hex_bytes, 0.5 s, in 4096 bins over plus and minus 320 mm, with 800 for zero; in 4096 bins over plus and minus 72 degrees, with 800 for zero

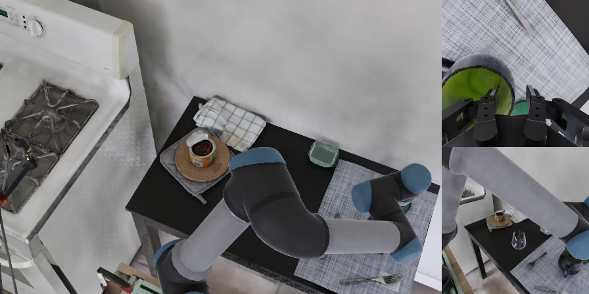R 477 1512 762, -6 98 19, -29 -19 94, 36. Camera 1615, 0 84 55, 100 0 0

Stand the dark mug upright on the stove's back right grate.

802801800802800802FEF
